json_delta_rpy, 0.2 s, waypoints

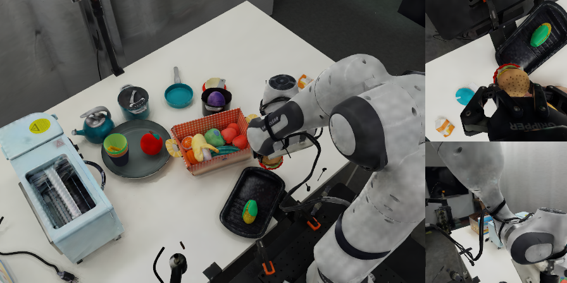R 376 -134 129, -4 0 -100, 37 93 -1, 63. Camera -29 460 1233, 43 -37 -83, -66 -75 0

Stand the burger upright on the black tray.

{"arm": {"position": {"x": -16.8, "y": 50.9, "z": -36.5}, "rotation": {"roll": 0.0, "pitch": -2.0, "yaw": 5.6}, "grip": 0.27}}
